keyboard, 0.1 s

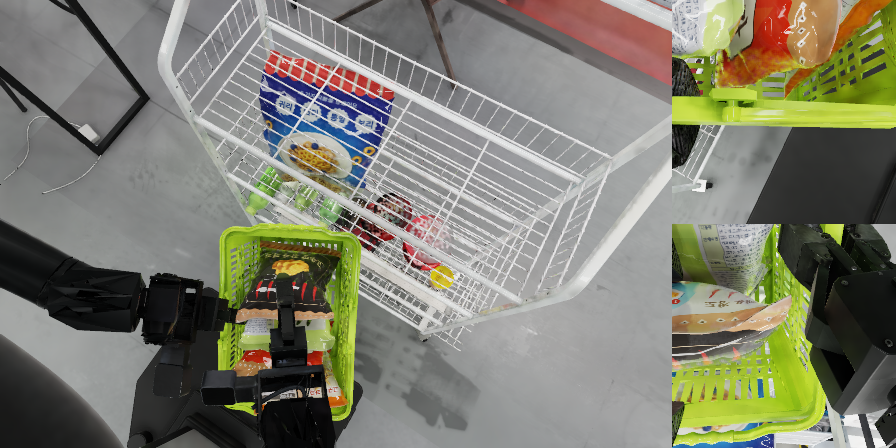R -97 790 109, -15 57 81, 5 -81 59, 86. L -198 883 64, 23 97 2, -96 22 16, 7. Camera 749, 0 96 28, 100 0 0

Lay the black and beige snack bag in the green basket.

R> x1 L> x7
